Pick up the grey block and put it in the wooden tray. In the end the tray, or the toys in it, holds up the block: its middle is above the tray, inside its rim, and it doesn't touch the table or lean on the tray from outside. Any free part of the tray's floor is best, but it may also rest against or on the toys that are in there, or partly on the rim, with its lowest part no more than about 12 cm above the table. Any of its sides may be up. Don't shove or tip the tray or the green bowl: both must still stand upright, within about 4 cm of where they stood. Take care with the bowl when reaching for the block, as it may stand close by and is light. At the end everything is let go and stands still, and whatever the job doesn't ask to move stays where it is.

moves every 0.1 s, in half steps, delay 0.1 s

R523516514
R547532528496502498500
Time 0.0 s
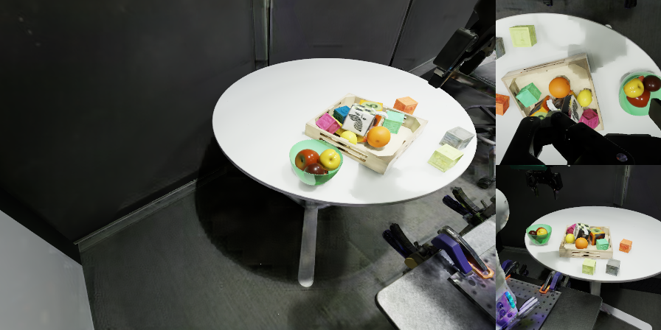C545 R593565361493598516411501454087e647461250

R584558550494502497500
R613578570493502495500
R628592583492500494500
R634600586490500493500
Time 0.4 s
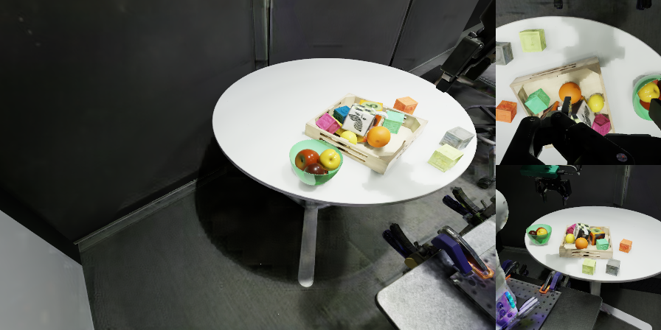C545 R603572367493599514410500456087e645459256

R632602591490500493500
R630600595490500493500
R629600596489500491500
R629604596488500492500
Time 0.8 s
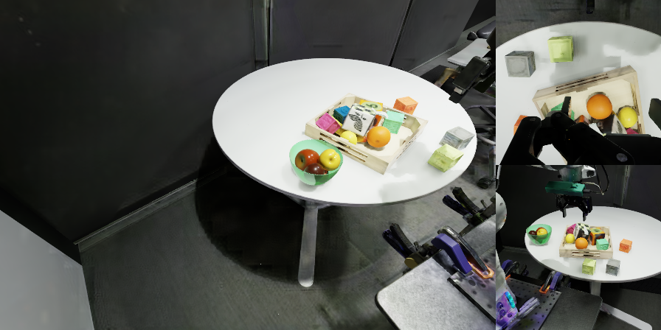C545 R622586377495599510410499457087e641457273

R626608596489500494500
R625612597489500494500
R625618597489500494500
R622624594489500494500
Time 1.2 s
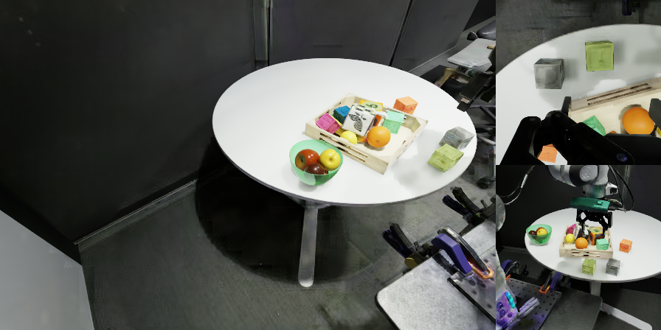C545 R641600388497600505409499458087e637460294

R604618584492500494500
R586610573493500495500
R556590555
R531570542
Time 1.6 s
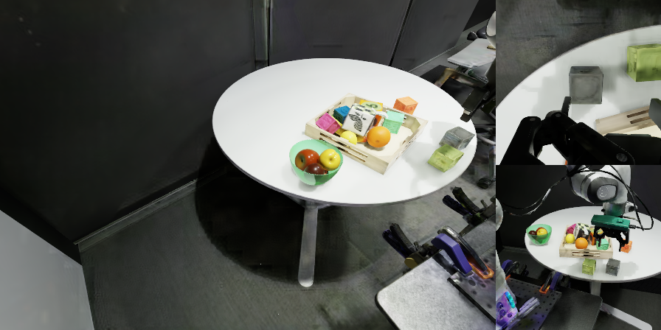C545 R656616396500600500409500460087e635468315

R513542532
R505520526
R500506521
R501498518
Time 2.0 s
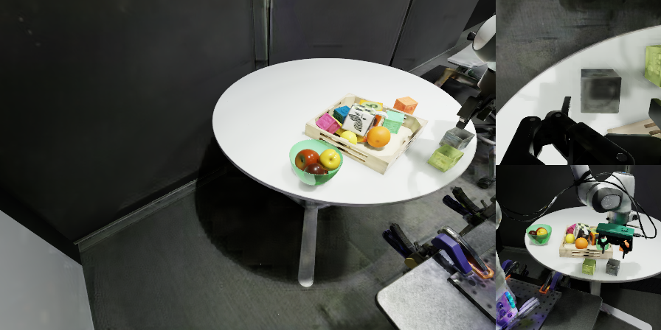C545 R658623399501600499409500459087e635474323

R502498514
R501498513
R501500510
R501502507
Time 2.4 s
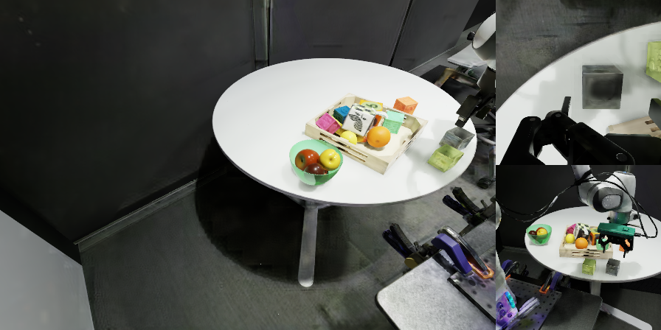C545 R659623401500600500409500459087e635474323

hold
hold
hold
hold
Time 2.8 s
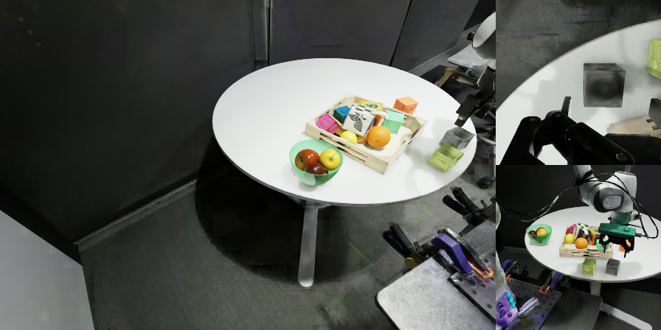C545 R659623401500600500409500459087e635474324

hold
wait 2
R500530503
R502560509
R502580509
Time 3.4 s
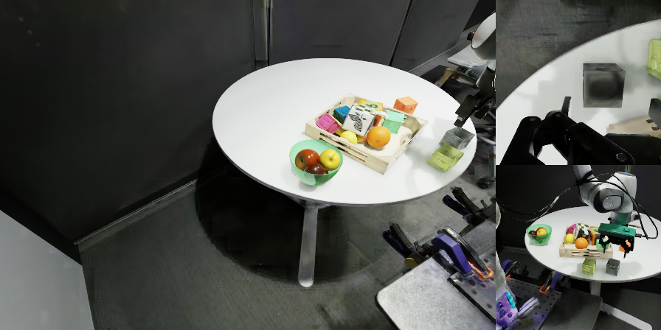C545 R658624401499600500409499459087e635475325

R505590509
R504576502
R503558494
R502532496
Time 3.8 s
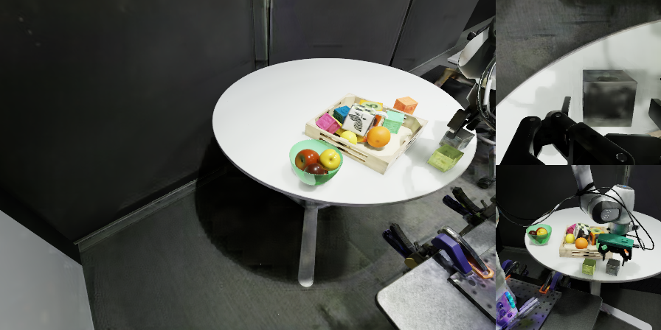C545 R658637401499600499409499459087e636481332

R501512499
hold
R501496504
R500496503
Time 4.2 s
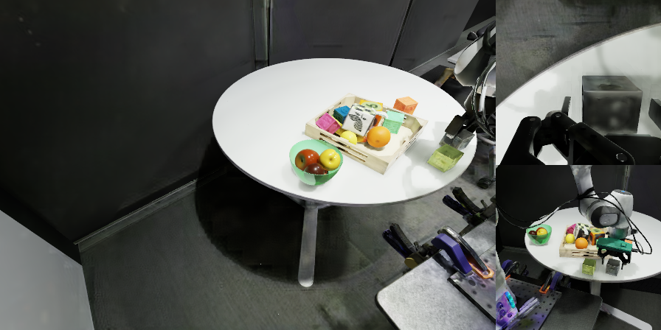C545 R659639401500600499409499459087e636483333

hold
hold
hold
hold
R500498497500500500460
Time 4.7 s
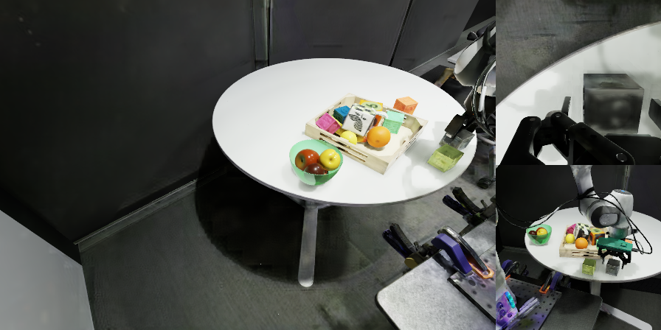C545 R658639401500600500409500459087e636483333

R500498497500500500460
R500498497500500500460
R500498497499500499460
R500498497499500499460
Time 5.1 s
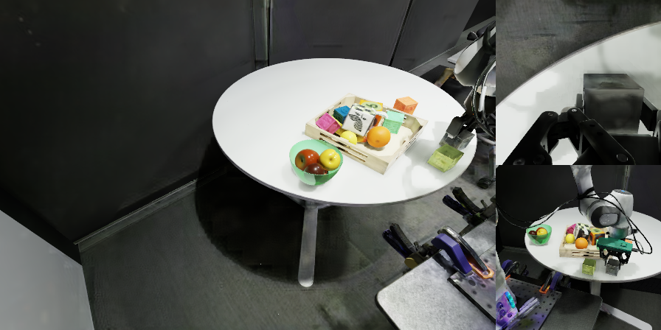C545 R659639401500600500409500459053e636483333

R500498497499500499460
R500500497499500499460
R500500497499500499460
R500500497499500499460
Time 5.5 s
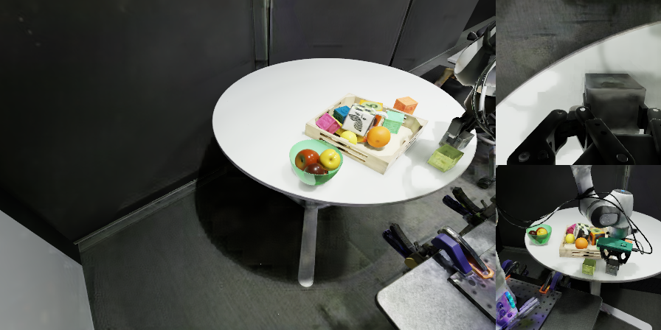C545 R659639401500600500409500459049e636483333

hold
hold
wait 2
R498468491
R495438486
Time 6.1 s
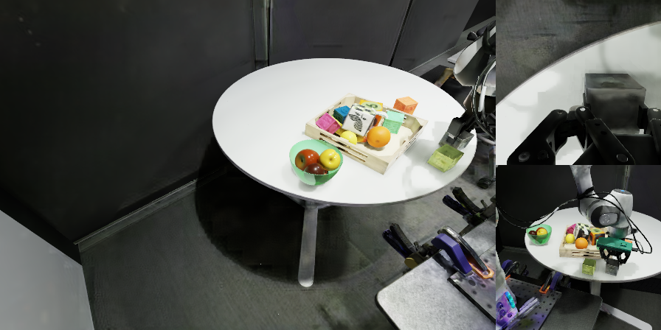C545 R658638401500600500409500458049e636483333

R475392485500514500490
R457354485500526503490
R421344482500546503490
R393348478501562504490
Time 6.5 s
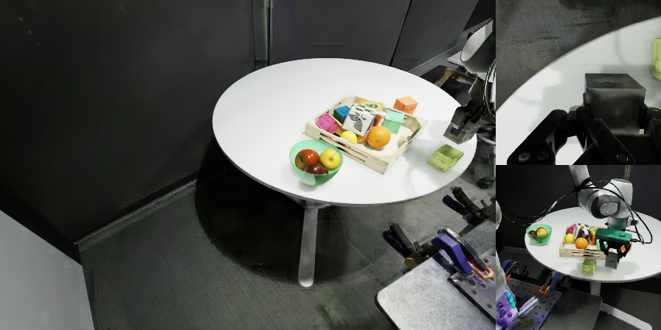C545 R655623401501600499405501468049e632475324

R365380472503574503490
R349412468501580501490
R340446468499582501490
R339470469499582501490
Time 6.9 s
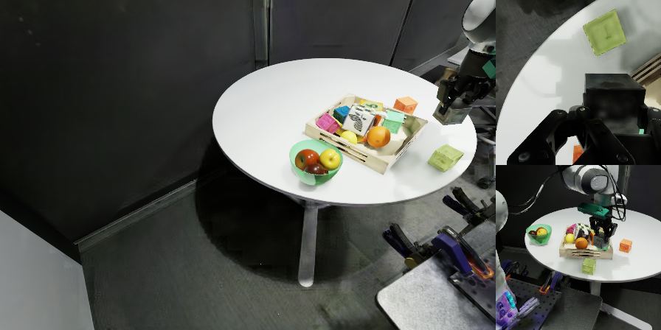C545 R633608398500600500400500505049e628466310

R340488473500584500490
R344498475500584500490
R344512478500584500490
R342522482500584500490
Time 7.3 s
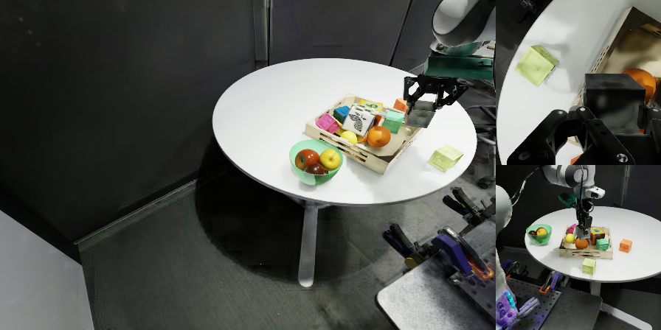C545 R608607394500600500411500545049e622465306

R366540490500570500490
R388556502500558500490
R430562513500538500490
R461564517500524500490
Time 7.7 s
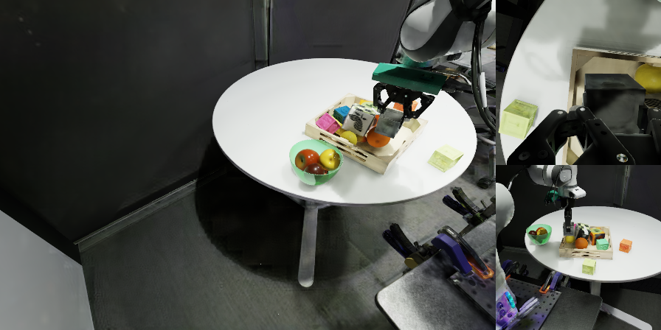C545 R590611389500600499428501570049e615467306

R482548519501514501490
R489530521501508501490
R488516519
R485508519
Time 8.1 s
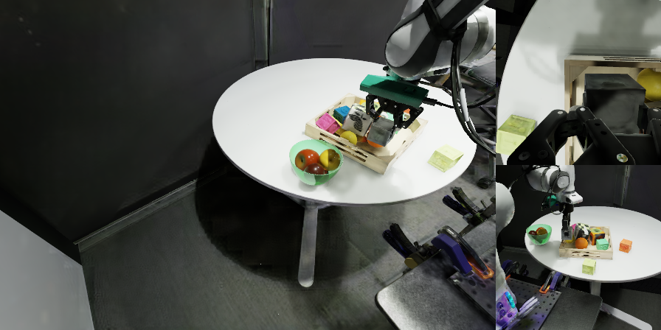C545 R589617389502600499431502572049e611470309

R486506518
R488508516
R491508514
R494508511
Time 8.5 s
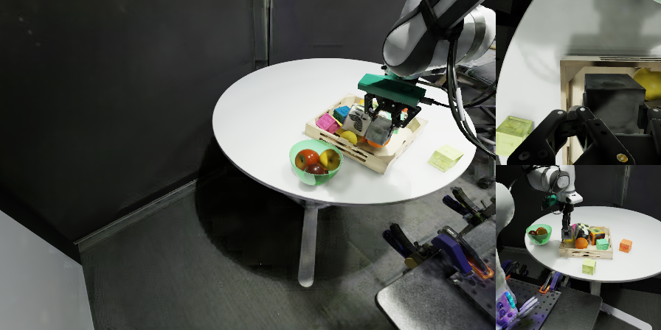C545 R588616390501600499432501573049e611470310

R498506507
R501502504
hold
hold
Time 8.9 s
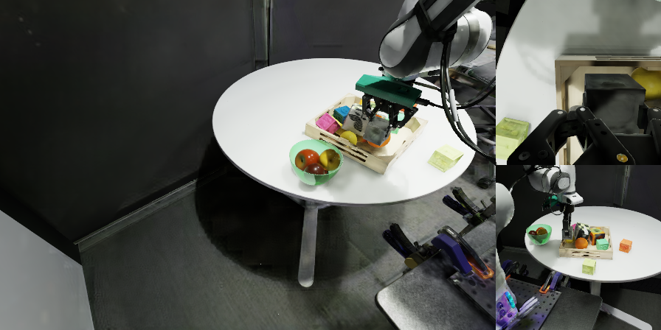C545 R587618392500600500432500574049e610471311

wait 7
R498526507
R499552514
R499562520
R503574519
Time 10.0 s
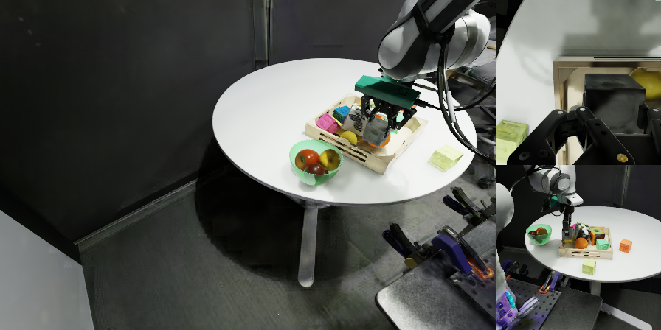C545 R587620392499600500433500574049e609472312

R502574517
R502568514
R501558513
R500548511
